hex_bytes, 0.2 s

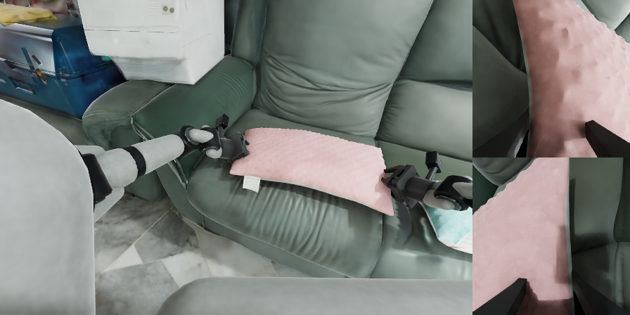R 404 502 436, -34 50 80, 63 75 -21, 32. L 36 506 551, 69 55 47, 68 -71 -18, 36. Base. Camera 1005, 0 69 72, 100 0 0

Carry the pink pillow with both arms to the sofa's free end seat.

7E18318148028067F9FFF7E27D68237FD7F57F7FFF800800800
